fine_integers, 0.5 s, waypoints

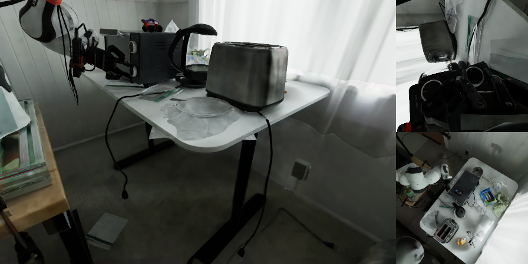R 399 128 72, 66 -67 -34, -16 31 -94, 39. Camera 115 -648 236, 56 67 -49, 78 -63 2
39947,12783,7169,-7281,21076,-14233,3895

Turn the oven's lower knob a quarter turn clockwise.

40207,12605,7165,-7086,21467,-13676,0
